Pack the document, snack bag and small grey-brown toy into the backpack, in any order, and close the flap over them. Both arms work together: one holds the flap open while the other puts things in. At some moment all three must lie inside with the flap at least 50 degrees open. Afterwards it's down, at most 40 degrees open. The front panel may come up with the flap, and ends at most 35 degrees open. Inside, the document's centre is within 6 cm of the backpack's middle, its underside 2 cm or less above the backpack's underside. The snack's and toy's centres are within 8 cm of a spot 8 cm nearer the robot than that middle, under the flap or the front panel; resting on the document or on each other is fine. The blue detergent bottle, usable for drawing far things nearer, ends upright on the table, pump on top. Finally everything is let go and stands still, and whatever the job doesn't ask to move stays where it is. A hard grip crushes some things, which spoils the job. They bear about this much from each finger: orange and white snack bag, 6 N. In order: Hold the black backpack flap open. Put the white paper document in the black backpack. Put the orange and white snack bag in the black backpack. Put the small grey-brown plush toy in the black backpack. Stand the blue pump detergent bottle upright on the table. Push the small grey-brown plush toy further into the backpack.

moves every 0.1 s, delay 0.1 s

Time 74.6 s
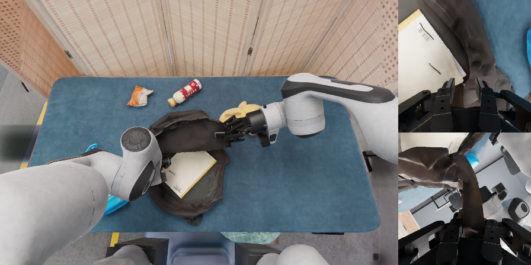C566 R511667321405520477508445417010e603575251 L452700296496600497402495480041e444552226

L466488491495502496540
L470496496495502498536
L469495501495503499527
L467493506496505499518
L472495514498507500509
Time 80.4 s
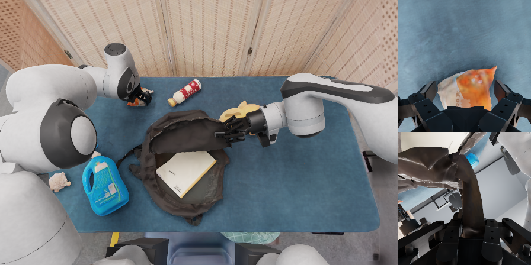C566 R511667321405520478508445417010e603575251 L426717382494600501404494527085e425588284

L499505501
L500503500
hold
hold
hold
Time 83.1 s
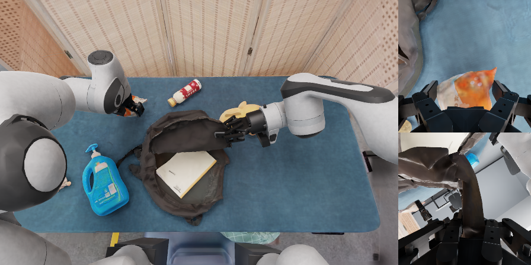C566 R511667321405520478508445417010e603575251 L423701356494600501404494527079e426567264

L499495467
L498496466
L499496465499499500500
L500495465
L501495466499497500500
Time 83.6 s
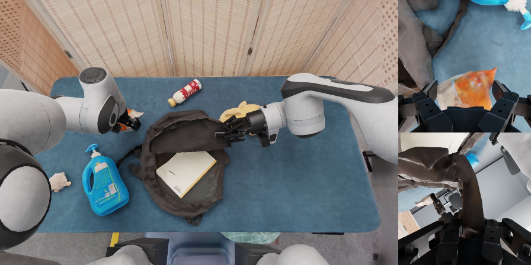C566 R511667321405520477508445417010e603575251 L423700339493600499404494526079e429560252

L501496466498496499500
L502497466498496499500
L503496467497495500500
L504497465497494500500
L504498466496494500500
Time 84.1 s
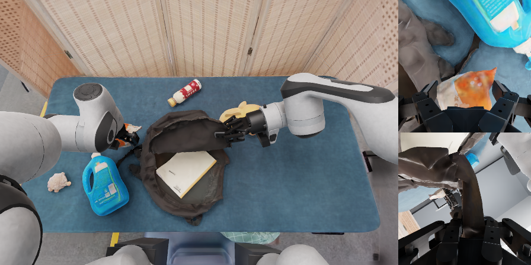C566 R511667321405520477508445417010e603575251 L424699321494600494402495517079e433555242

L504498466497494500500
L504497465496494501500
L505497466496494500500
L507497466496493500500
L509498467497493500500
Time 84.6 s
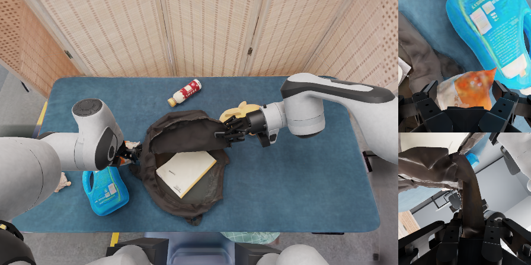C566 R511667321405520477508445417010e603575251 L426698303495599486400496505079e437552231

L510498467497494501500
L518498472499495500500
L524498476499496500500
L526498478500496500500
L529498486501497500500
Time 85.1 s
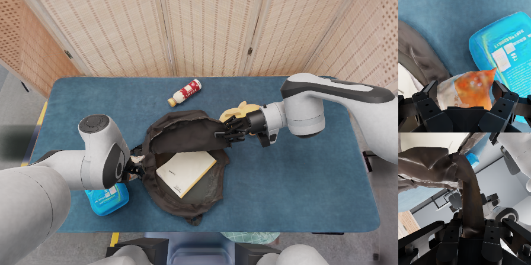C566 R511667321405520477508445417010e603575251 L436698289496598482400495496079e442551220

L532498493503498500500
L535500496
L534500497503500501500
L533500500504500500500
L533499500504500500500
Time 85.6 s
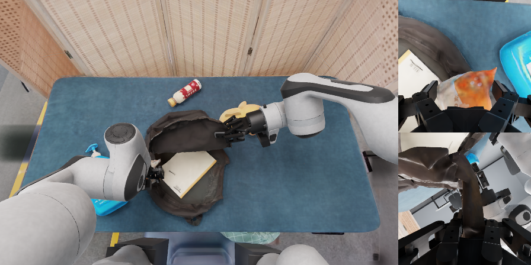C566 R511667321405520477508445417010e603575251 L453698287495599487400495495079e445551215

L533500499503499500500
L534500500503499501500
L534500501503500500500
L535501500503500500500
L533500501503500500500
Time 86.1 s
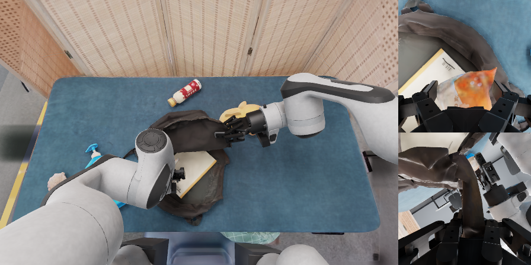C566 R511667321405520477508445417010e603575251 L470698287495600493400494494079e448552216

L533500501503500500500
L533504501503500500500
L533508500503500501500
L531510500503500501500
L522516502
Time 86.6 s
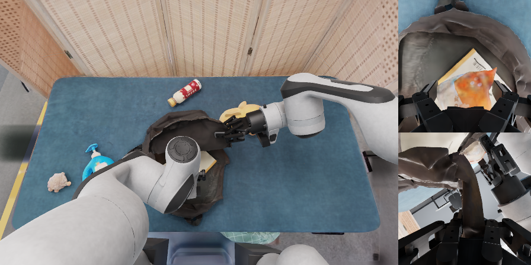C566 R511667321405520477508445417010e603575251 L488700287494600498400494494079e449552224

L511521502
L508523501
L507517501
L505511502
L504510501
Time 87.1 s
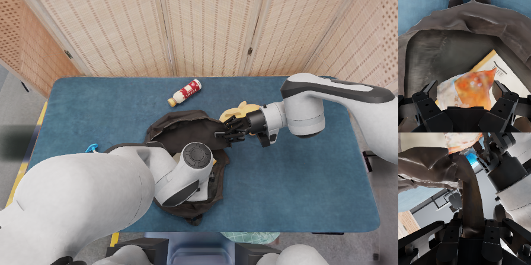C566 R511667321405520477508445417010e603575251 L493709287494600499400494494079e448555240

L504509501
L503508501
L502506501
L502506500
L502507500
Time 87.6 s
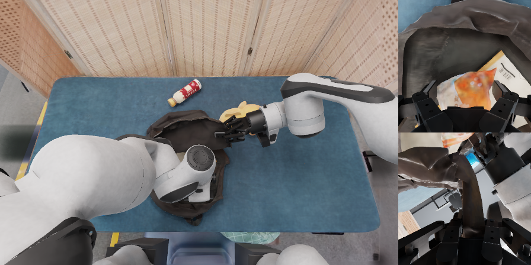C566 R511667321405520477508445417010e603575251 L494714287494600499400494494079e448558247

L502506501
L501503501
hold
hold
hold
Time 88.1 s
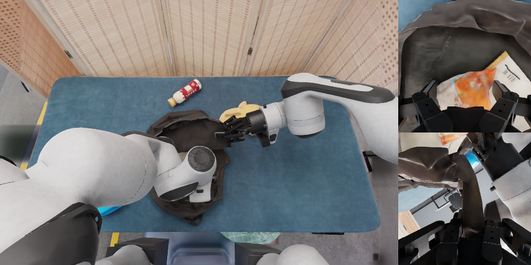C566 R511667321405520477508445417010e603575251 L495715287494600498400494494079e448559250

L499500500501500500506
L500501499501500500506
L500502497
L500502497
L499502497
L499501497
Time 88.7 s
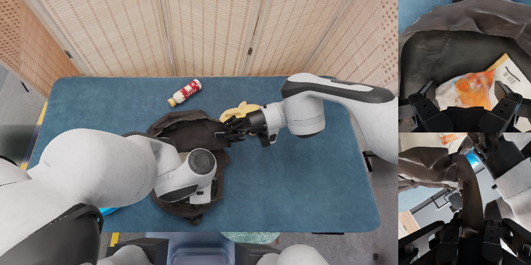C566 R511667321405520477508445417010e603575251 L494715286494600499400494494085e448559250

L500501496
L500500496
L500500496
L500500497
L500500497
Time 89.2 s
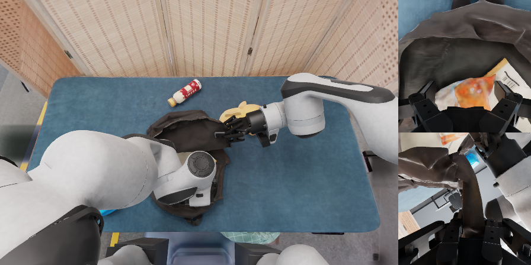C566 R511667321405520477508445417010e603575251 L494716284494600499400494494085e448559249

L500500496
L499500496
L500500496
L500500497
L500500497
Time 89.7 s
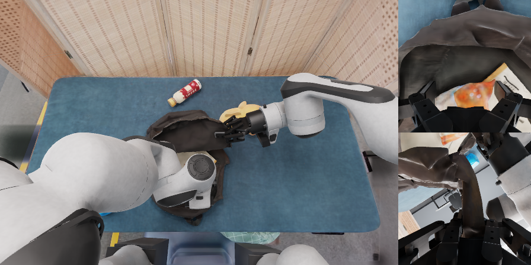C566 R511667321405520477508445417010e603575251 L494716283494600499400494494085e449558249

L499500497
L499500496
L500500497
L500500498
hold
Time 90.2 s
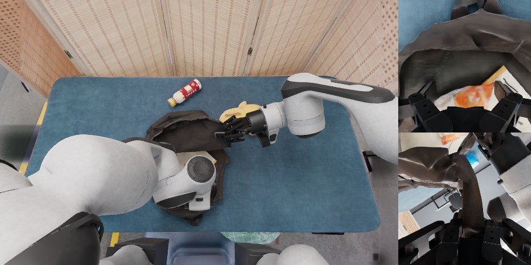C566 R511667321405520477508445417010e603575251 L494716282494600499400494494085e449557242

hold
L498476499
L496452499
L483440500500496501500e510479383
L476440498498492501500e506489384
L470456498496486499500e499497416
L466471500496483498500e496501446
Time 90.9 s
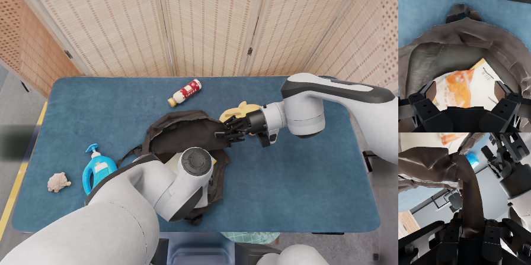C566 R511667321405520477508445417010e603575251 L487696283492600498402492482085e451552218

L466491502496485500500
L469502504496485501500
L469498506496484501500
L468495505497485501500
L467496504497485501500
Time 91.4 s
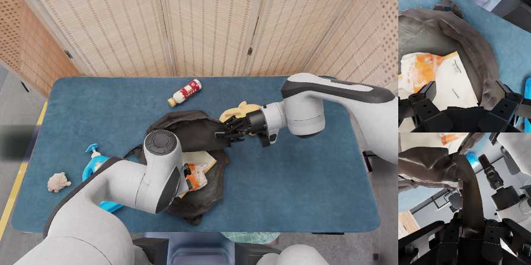C566 R511667321405520477508445417010e603575251 L469693284494599489412489454085e450552206

L467497504497484501500
L467497504497485501500
L467496505498486501500
L468497504499487501500
L467498504500487501500
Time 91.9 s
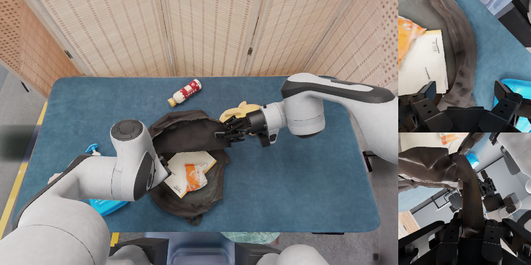C566 R511667321405520477508445417010e603575251 L452691286496599484429486431085e450552206

L467499503501488500500
L467498504501489500500
L467499504502490500500
L467499505503490501500
L467500504503490501500
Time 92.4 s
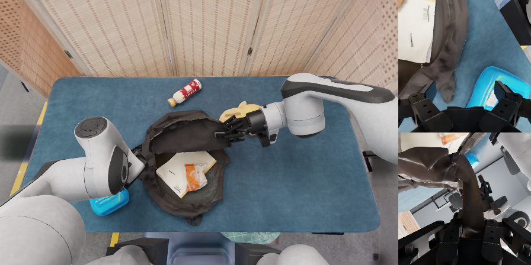C566 R511667321405520477508445417010e603575251 L435691288499599486446488417085e450552208

L467500503503490500500
L467500504503491500500
L466501504503491500500
L467501504503491500500
L467501505504491500500
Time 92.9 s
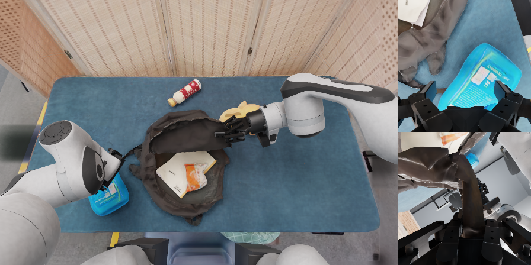C566 R511667321405520477508445417010e603575251 L417691290501600492462493408085e448552211

L467501505503491500500
L467502504502491500500
L466502503502491500500
L467503502502491500500
L467504501501491500500
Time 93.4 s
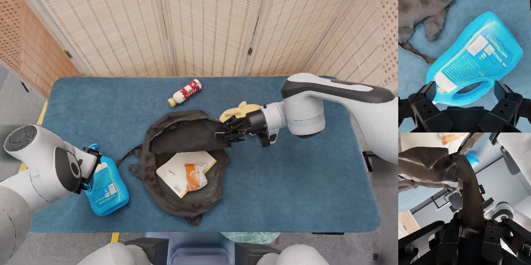C566 R511667321405520477508445417010e603575251 L400691291501600498479498402085e443551217

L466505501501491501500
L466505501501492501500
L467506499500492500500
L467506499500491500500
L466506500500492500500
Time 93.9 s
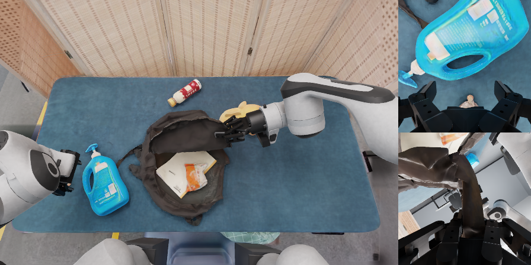C566 R511667321405520477508445417010e603575251 L383694291501600499496499400085e434551224

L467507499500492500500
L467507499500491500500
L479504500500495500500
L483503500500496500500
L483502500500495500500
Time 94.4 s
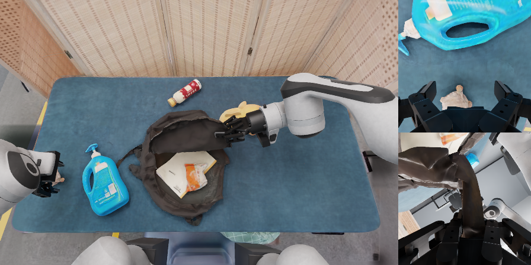C566 R511667321405520477508445417010e603575251 L370696290501600500509500400085e425553230

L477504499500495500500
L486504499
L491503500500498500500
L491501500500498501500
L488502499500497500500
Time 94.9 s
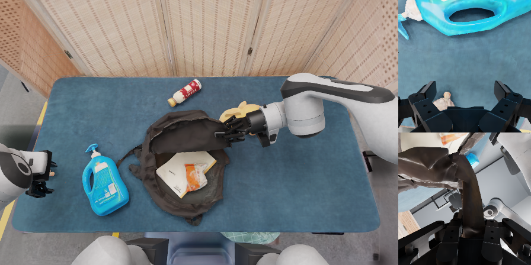C566 R511667321405520477508445417010e603575251 L363697289500600500515500401085e421554231

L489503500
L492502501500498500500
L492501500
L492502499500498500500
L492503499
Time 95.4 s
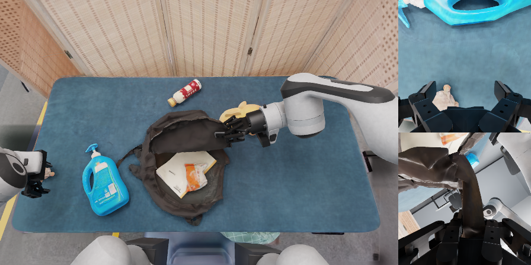C566 R511667321405520477508445417010e603575251 L359698289500600500519500402085e419554232

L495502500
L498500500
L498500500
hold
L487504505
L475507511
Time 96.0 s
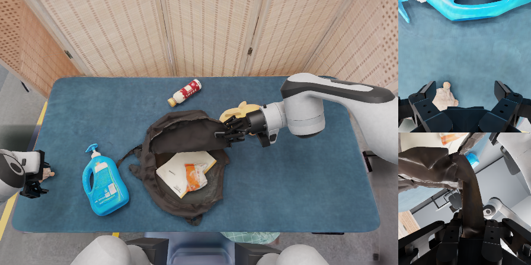C566 R511667321405520477508445417010e603575251 L357699290500600500519500402085e416556234

L467511515500499500500
L469511515
L472509514
L472508514
L482505508
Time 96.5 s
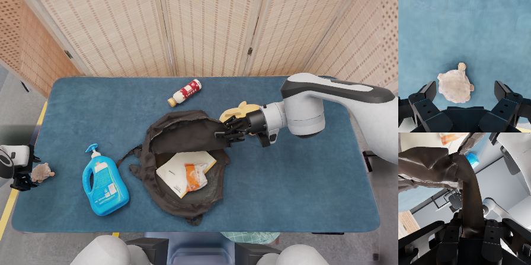C566 R511667321405520477508445417010e603575251 L341704297500600500520500402085e405561240

L489511504
L492515503
L489518504
L493516503
L498511501
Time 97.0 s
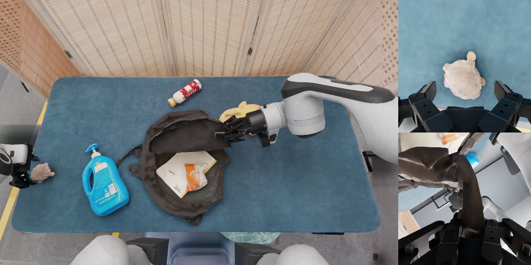C566 R511667321405520477508445417010e603575251 L337711299500600500520500402085e399566245

L500509500
L499509500
L498508500
L498507501
L499508500
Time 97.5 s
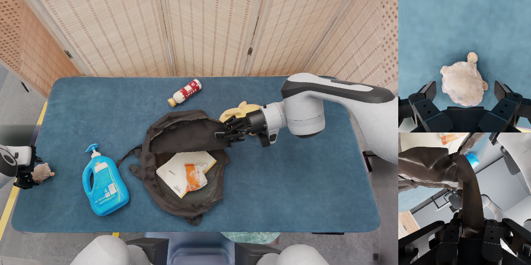C566 R511667321405520477508445417010e603575251 L337714299500600500520500402085e396568246

L499508500
L499504500
L498501501
hold
hold
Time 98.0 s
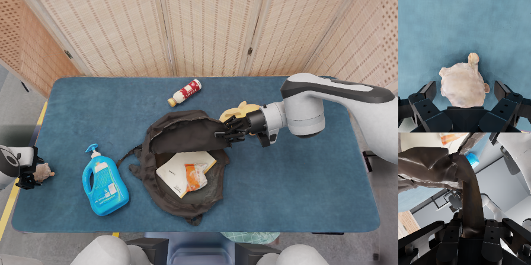C566 R511667321405520477508445417010e603575251 L337716299500600500520500402085e395569247

hold
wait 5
L500500500500499500460
L500500500500499500460
L500500500500500500460
L500500500500500500460
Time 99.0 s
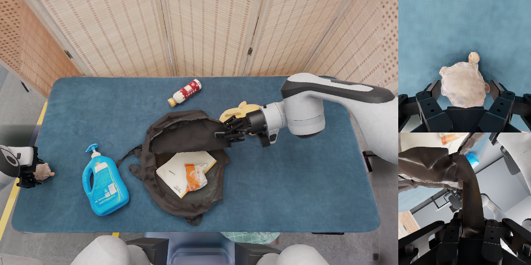C566 R511667321405520477508445417010e603575251 L337716299500600500521500402063e395569247

L500500499500500500460
L500500499500500500460
L501500499500500500460
L501500500500500500460
hold
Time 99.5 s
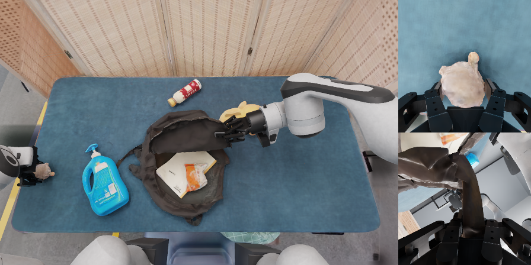C566 R511667321405520477508445417010e603575251 L337716299500600500521500402057e398567246

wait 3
L500476500
L500452500
L508440499
L516448498
L526478497
L531493496
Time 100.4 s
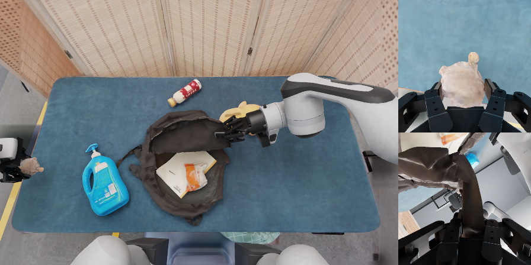C566 R511667321405520477508445417010e603575251 L342694299500600500521500402057e410559238

L534501496
L533500497
L531499497
L532500497
L532500497
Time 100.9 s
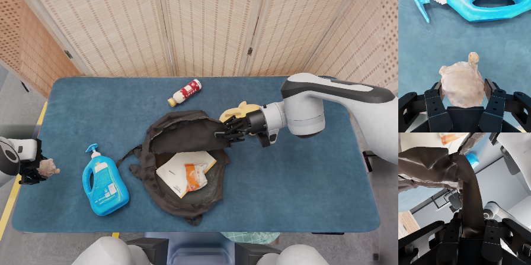C566 R511667321405520477508445417010e603575251 L359695297500600500521500402057e419555234

L532499497
L532499496
L532499496
L533499497
L532499497
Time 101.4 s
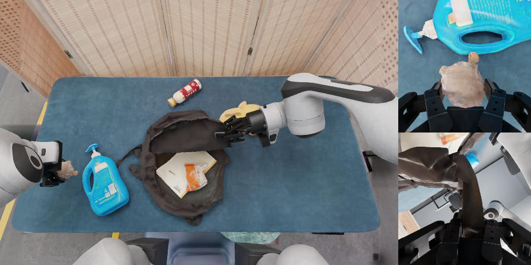C566 R511667321405520477508445417010e603575251 L376695295500600500521500402056e428552229

L532500497
L532500497499500500460
L532500497498500500462
L532499497498499500469
L500500500500500500478
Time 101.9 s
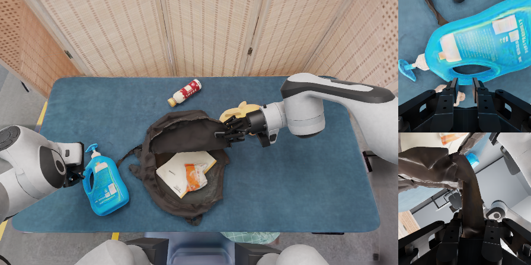C566 R511667321405520477508445417010e603575251 L393695294500600498521498402013e435551225

L500500500500500500487
L498501500
L509501501
L502498502
L497499499
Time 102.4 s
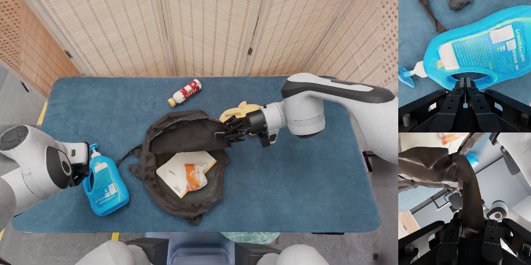C566 R511667321405520477508445417010e603575251 L394695294500600498521498402001e436551224

hold
hold
hold
L489501504500500500540
L478502508501500500540
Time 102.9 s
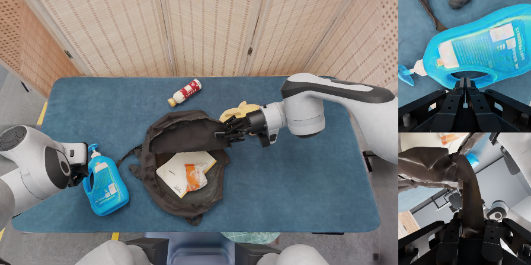C566 R511667321405520477508445417010e603575251 L393695294500600498521498402004e435551226

L471504511501500500540
L472506511501500500540
L477505510500500500540
L480503508500500500540
L484503506500501500540
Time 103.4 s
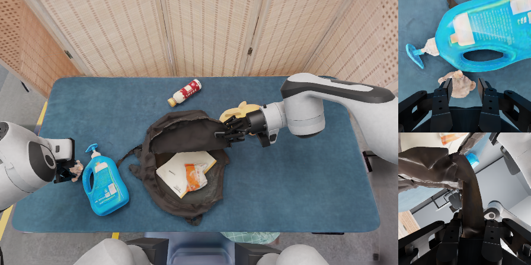C566 R511667321405520477508445417010e603575251 L379697299500600499521499402052e427553231

L491502503500501500537
L493502503500500500528
L492502503500500500520
L490502504500500500511
L492503503
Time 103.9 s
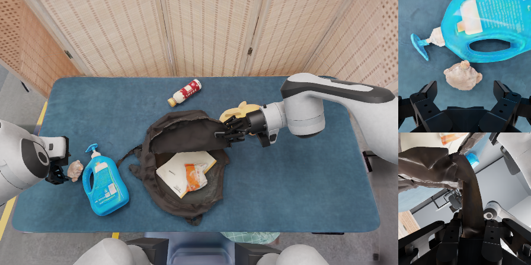C566 R511667321405520477508445417010e603575251 L375697300500600500521500402085e424554233

L493502503
L493502502
L492502502
L495502502
L498502501
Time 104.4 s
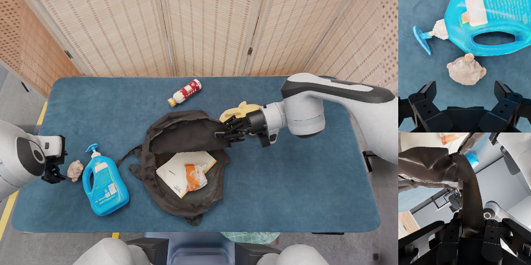C566 R511667321405520477508445417010e603575251 L372697301500600500521500402085e422554235

hold
hold
L500503500501508501500
L501504500501516501500
L502505499500518500500
L501504500500518500500
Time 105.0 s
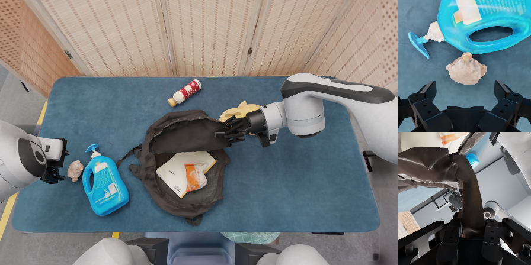C566 R511667321405520477508445417010e603575251 L372699301500600500502500400085e421554235

L500504501500518500500
L500504500500518500500
L501504500500519500500
L501504500500519500500
L501505499500518500500
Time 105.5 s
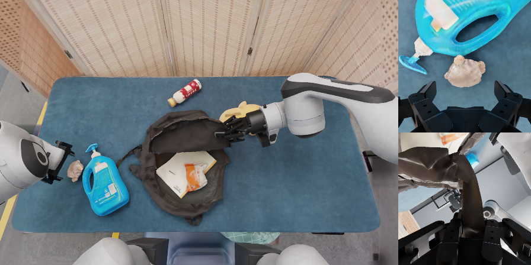C566 R511667321405520477508445417010e603575251 L373700301500600500467500406085e420555236

L501506499500518500500
L500507500500518500500
L501508500500518500500
L500516501501511500500
L499522500501503500500
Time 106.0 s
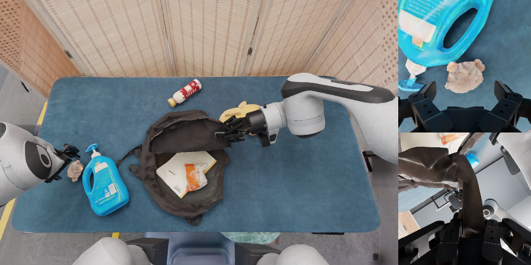C566 R511667321405520477508445417010e603575251 L374704301500600500440500420085e418556238

L499523500500502500500
L499512501
L499506502
L500507501
L500511500
